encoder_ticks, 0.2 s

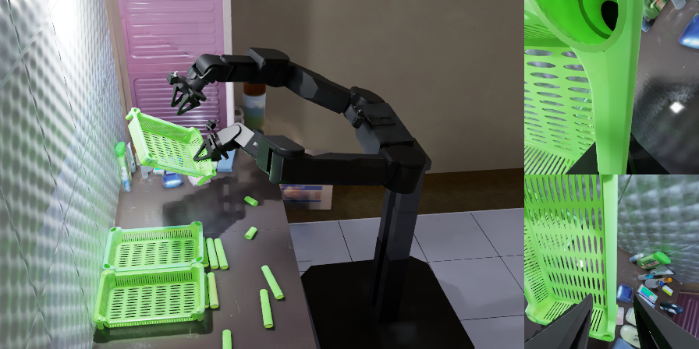R joints -114 12 90 -50 -86 -9 76, 778 -83 398, 63 6 -77, 40 -88 26, 41. L joints 100 -4 -105 79 54 29 -65, 725 -62 212, 86 -1 -51, -45 -50 -74, 12. Torso joints 120. Base. Camera 728 1523 1223, -12 -82 -56, -99 14 0
752,2190,3071,1481,1075,1943,2908,41,3185,2000,853,2949,2664,2377,1308,12,120,0,0,2048

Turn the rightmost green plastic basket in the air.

754,2177,3074,1510,1075,1963,2891,41,3185,2000,853,2949,2664,2377,1308,0,120,0,0,2048
